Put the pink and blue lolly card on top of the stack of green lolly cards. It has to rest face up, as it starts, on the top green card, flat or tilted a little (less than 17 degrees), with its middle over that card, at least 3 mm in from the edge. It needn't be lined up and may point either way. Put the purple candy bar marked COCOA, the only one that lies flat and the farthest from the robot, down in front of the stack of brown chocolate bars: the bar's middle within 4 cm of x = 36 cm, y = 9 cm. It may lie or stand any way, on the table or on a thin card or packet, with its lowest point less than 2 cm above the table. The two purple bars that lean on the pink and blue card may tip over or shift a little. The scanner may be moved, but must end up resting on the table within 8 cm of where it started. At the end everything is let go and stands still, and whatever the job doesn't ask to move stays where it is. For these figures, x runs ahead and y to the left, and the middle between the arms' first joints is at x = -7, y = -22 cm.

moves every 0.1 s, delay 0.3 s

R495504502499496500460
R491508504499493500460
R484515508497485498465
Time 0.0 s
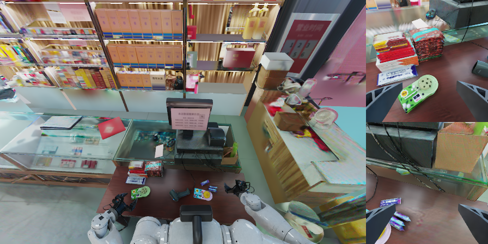C546 R586776356480560577597501525089e629697245 L406772330531559575593499463090e441755229

R477521509496478498485
R475521511496474497495
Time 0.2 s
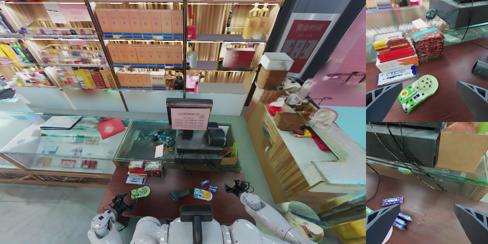C546 R584778357476561576595501530057e629697248 L406772330531559575593499463090e441755229

R476522511495472496500
R477521512495471496500
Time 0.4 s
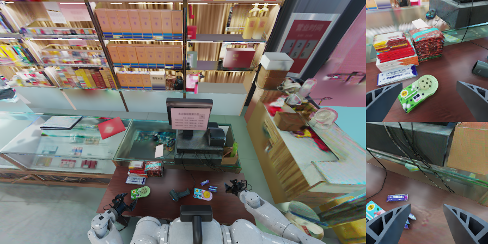C546 R579782358465563569589501545042e631698254 L406772330531559575593499463090e441755229

R479520512496470495500
R480518512497470495500
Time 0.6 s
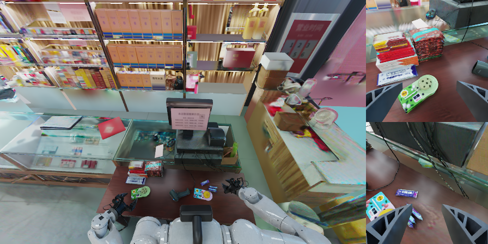C546 R573787359453567558578501562042e631699263 L406772330531559575593499463090e441755229

R479518512498471495500
R479518513498471494500
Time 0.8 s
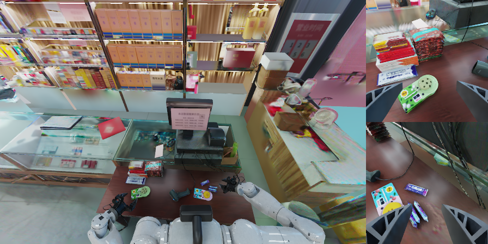C546 R569791361444570544563501578042e631700273 L406772330531559575593499463090e441755229

R479519512498471494500
R478519512499471494500
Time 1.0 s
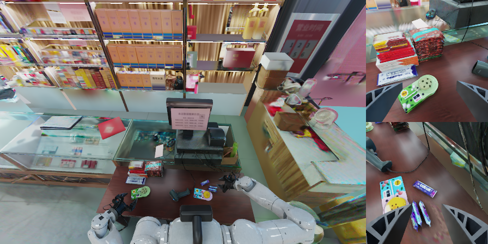C546 R564795363438573530544501590042e629702284 L406772330531559575593499463090e441755229

R478521511500470494500
R476522511500470494500
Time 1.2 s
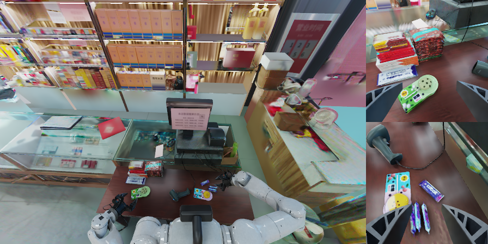C546 R560798365436576515524501597042e625703295 L406772330531559575593499463090e441755229

R476523511500471493500
R477522511501476494500
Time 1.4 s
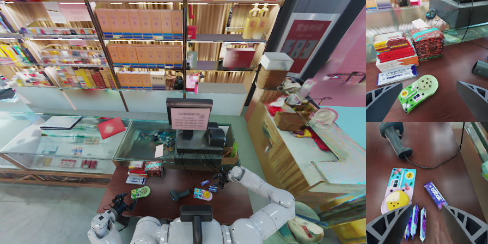C546 R555802366437578501502500600042e619705306 L406772330531559575593499463090e441755229

R478520510501480495500
R485515506501487497500
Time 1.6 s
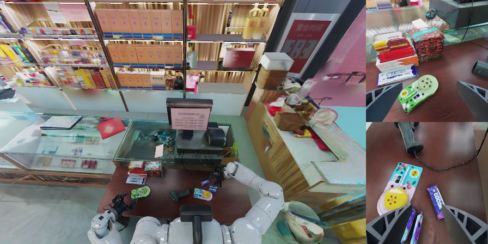C546 R551806368442581489481500598042e611707315 L406772330531559575593499463090e441755229

R489510505501492498500
R497506502500496499500
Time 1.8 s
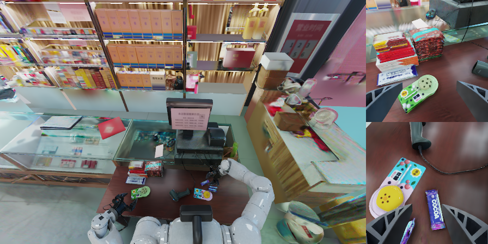C546 R546810370447583481467500594042e603709322 L406772330531559575593499463090e441755229

R498502500
hold
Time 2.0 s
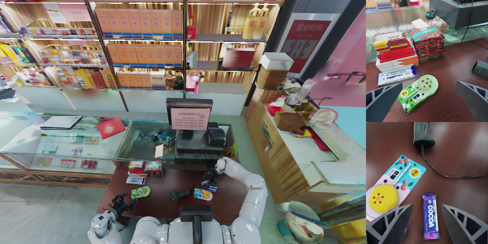C546 R544812371449584479461500592042e599711325 L406772330531559575593499463090e441755229

hold
hold
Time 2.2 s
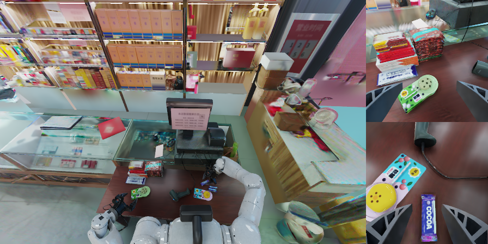C546 R544813371450584478460500592042e598711325 L406772330531559575593499463090e441755229

R501507501
R502513503
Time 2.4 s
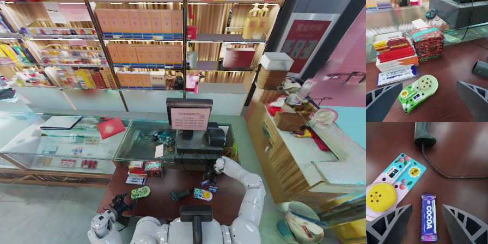C546 R544813371450584478460500592042e597712325 L406772330531559575593499463090e441755229

R502520503
R502524503
R501519501
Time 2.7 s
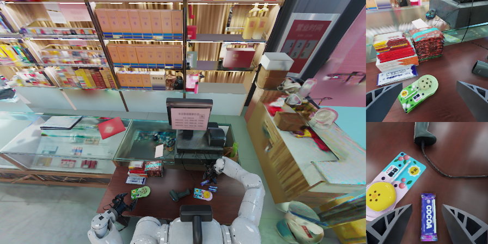C546 R544815372450584478460500592042e596713326 L406772330531559575593499463090e441755229

R500512501
R500505501
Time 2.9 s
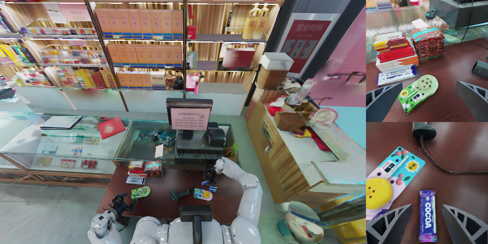C546 R544820372450584478460500592042e594716326 L406772330531559575593499463090e441755229

R499502500
hold
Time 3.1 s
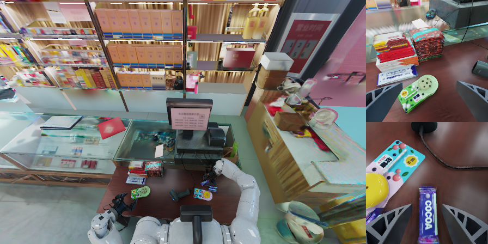C546 R545822372450584478460500592042e592718327 L406772330531559575593499463090e441755229

hold
R500500500500500500460
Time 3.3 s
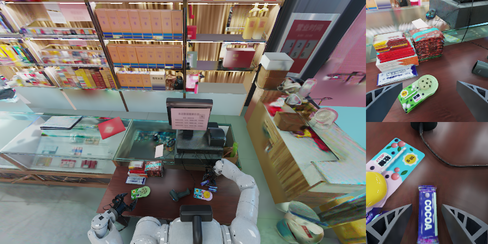C546 R544823372450584478460500592042e591719327 L406772330531559575593499463090e441755229

R500500500500500500460
R500500500500500500473
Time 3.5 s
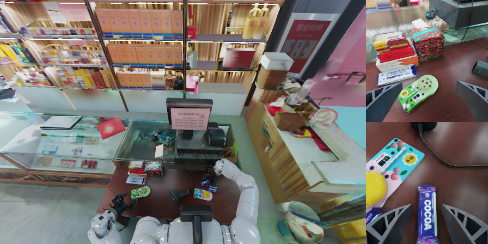C546 R544823373450584478460500592042e591719327 L406772330531559575593499463090e441755229

R500499500500500500477
R500492500500500500477
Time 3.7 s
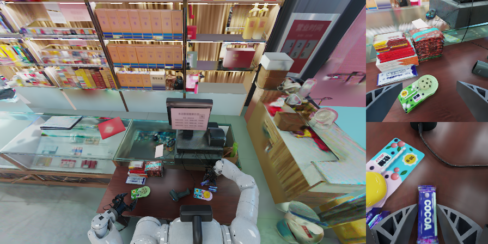C546 R544823373450584478460500592025e591719327 L406772330531559575593499463090e441755229

R500485500500500500477
R497467502500502500490
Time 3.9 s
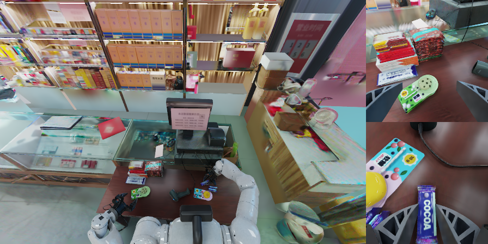C546 R544823372450584478460500592025e592718327 L406772330531559575593499463090e441755229

R492454501500505500490
R474450502501510501490
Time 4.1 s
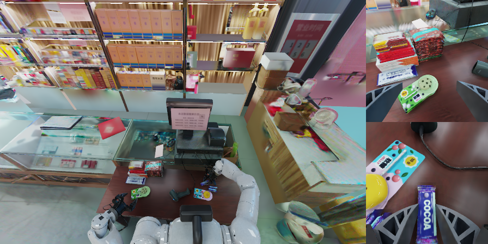C546 R544820372450584478460500592025e593716326 L406772330531559575593499463090e441755229

R459454500501513501490
R444468498501515501490
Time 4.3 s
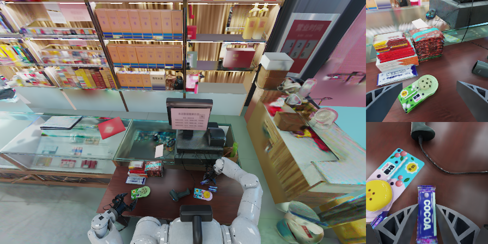C546 R543811373450584479463501593025e597711325 L406772330531559575593499463090e441755229

R438482499501516501490
R434493496500517501490
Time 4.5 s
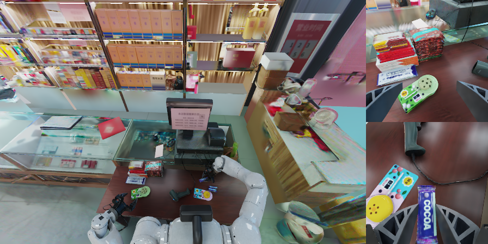C546 R535803373448584485474501596025e600706325 L406772330531559575593499463090e441755229

R432496497500518501490
R432498495499518501490
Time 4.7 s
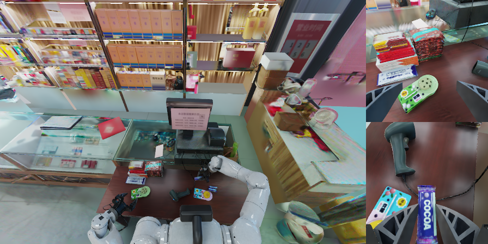C546 R523799373447584493487500599025e600704325 L406772330531559575593499463090e441755229

R431498496499518501490
R431499496500518501490
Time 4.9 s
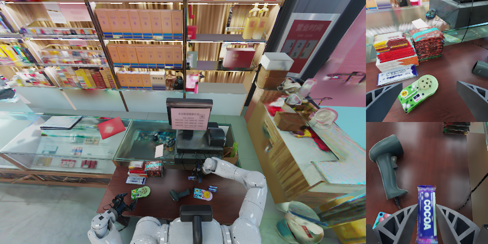C546 R510799373446584502502500600025e596706327 L406772330531559575593499463090e441755229

R430499496500518502490
R430502495500517502490
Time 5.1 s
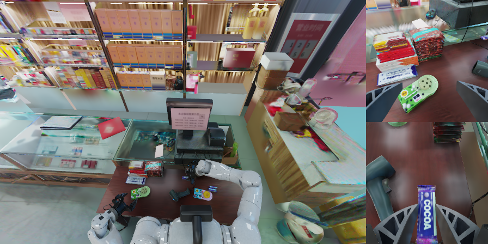C546 R497799373447584509517500599025e590710329 L406772330531559575593499463090e441755229

R432504497500516501490
R433509496499515501490
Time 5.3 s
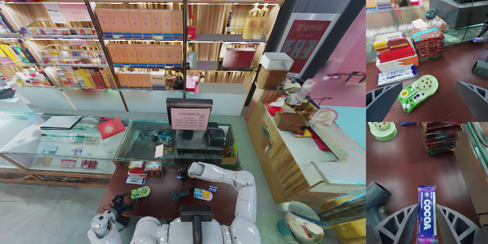C546 R483799372449584517531499595025e582716331 L406772330531559575593499463090e441755229

R435512497499514501490
R446513497499509501490e443509496
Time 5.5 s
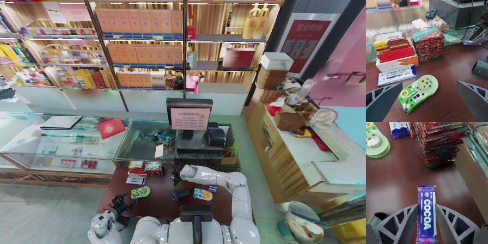C546 R470800372451584524542499591025e572723331 L406772330531559575593499463090e441755229

R454510498500505501490e451501496
R473507502
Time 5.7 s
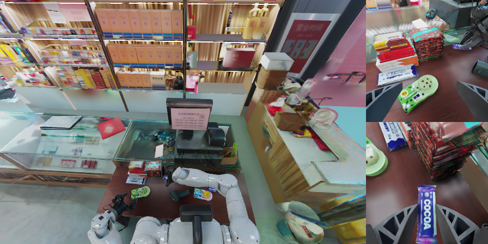C546 R457803371454584529552499586025e560728330 L406772330531559575593499463090e441755229

R482505499
R493503501
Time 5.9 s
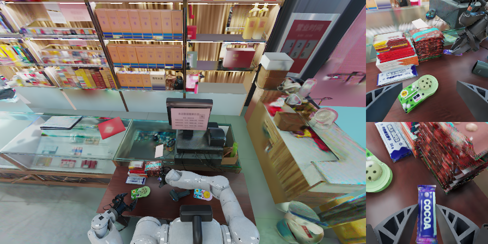C546 R448805371454584530555500584025e550729329 L406772330531559575593499463090e441755229

R497501501
hold
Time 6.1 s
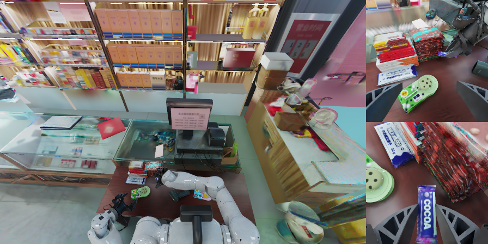C546 R444806370455584530555500583025e545729328 L406772330531559575593499463090e441755229

hold
hold
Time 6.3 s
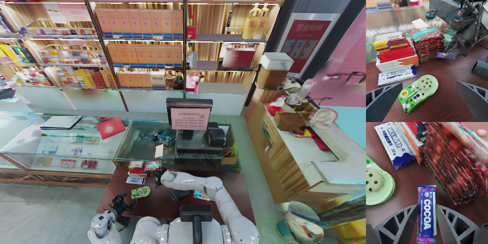C546 R443806370455584530555500583025e544729328 L406772330531559575593499463090e441755229

R494502500
R488504501
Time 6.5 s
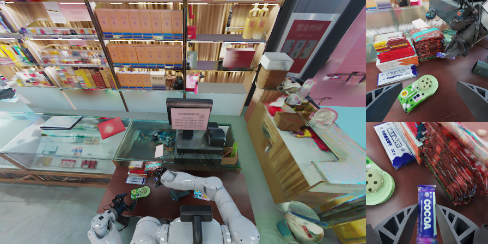C546 R443806371455584531555500583025e543729328 L406772330531559575593499463090e441755229

R482517500
R480529501
R489534499
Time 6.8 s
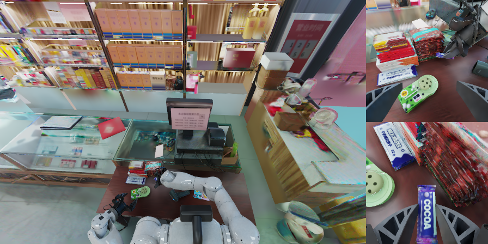C546 R441807371454584530555500583025e541729327 L406772330531559575593499463090e441755229

R497531500
R502523501
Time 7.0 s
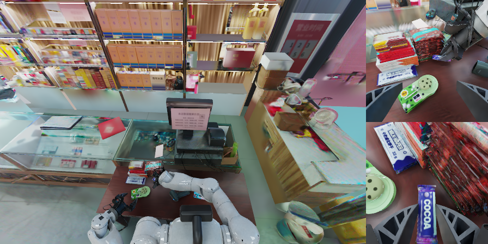C546 R437813371454583530555500583025e535730324 L406772330531559575593499463090e441755229

R502514501
R500506501
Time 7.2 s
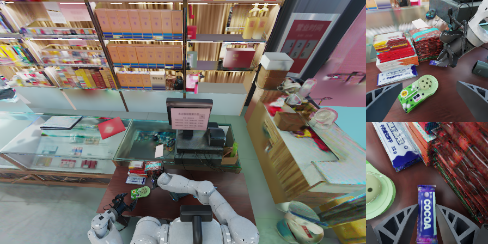C546 R436819371454583530555500583025e530732321 L406772330531559575593499463090e441755229

R500502500
hold
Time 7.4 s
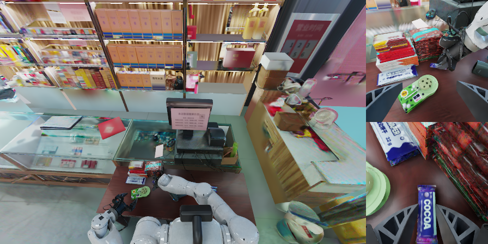C546 R436822371454584530555500583025e528733320 L406772330531559575593499463090e441755229

hold
hold
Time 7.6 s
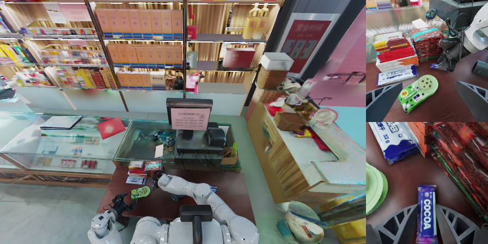C546 R436822371455584531556500583025e528733319 L406772330531559575593499463090e441755229

R501500500500500500514
R501500500500500500511
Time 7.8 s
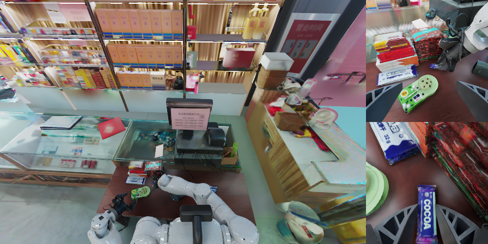C546 R436822371455584531555500583025e528733319 L406772330531559575593499463090e441755229

R502491500499500500509
R503481500
R511468499
